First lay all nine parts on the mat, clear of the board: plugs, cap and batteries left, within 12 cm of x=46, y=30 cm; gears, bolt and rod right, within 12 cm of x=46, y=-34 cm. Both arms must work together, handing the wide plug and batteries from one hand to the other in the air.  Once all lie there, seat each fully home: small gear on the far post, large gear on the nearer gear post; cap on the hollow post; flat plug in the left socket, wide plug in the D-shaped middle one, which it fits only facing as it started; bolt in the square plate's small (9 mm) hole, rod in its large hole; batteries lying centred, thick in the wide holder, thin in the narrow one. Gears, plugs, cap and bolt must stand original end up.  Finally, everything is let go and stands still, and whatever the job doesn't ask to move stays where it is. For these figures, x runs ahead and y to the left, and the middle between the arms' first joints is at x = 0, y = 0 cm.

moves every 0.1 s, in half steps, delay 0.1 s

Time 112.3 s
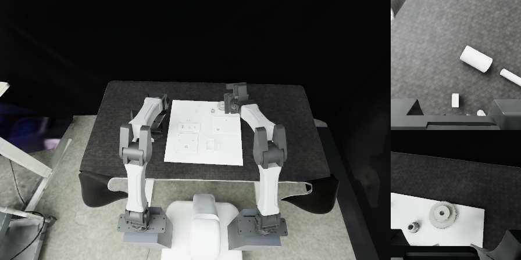C558 R544729423489572569599502513050 L445731384455588488475500597034

R469486528508492497500
R469486526508492497500
R470488521508494497500
R472490521506494499500
R472490521506494499500
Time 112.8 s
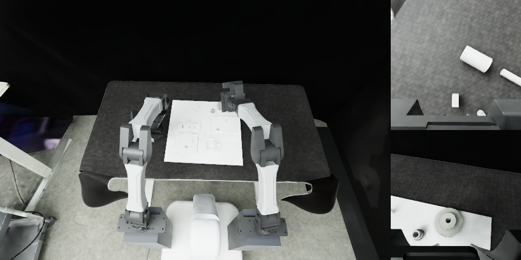C558 R541729427487570570599501516050 L445731384455588488475500597034

R476488519506494499500
R479486514506494499500
R481486512506496497500
R481486512506496499500
R481488512506496499500
R483486512506496499500
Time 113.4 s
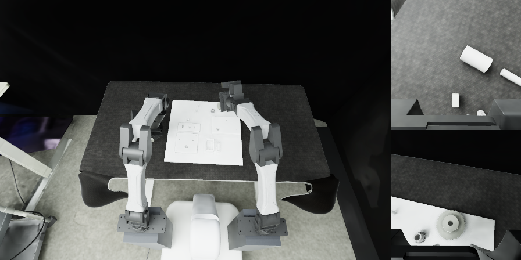C558 R539729428487570570598501517050 L445731384455588488475500597034

R485488510
R491492507
R498498504
hold
hold
